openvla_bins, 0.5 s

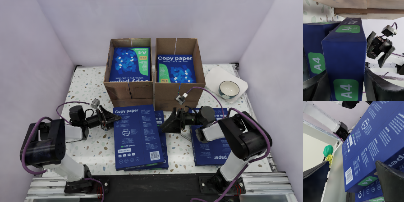R 51 117 744, -100 -1 -4, -4 -3 100, 86. L -168 95 839, 87 -29 40, 18 -57 -81, 50. Camera 851, -2 -54 -84

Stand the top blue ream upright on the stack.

128 128 128 128 128 128 255 129 126 101 142 122 123 36
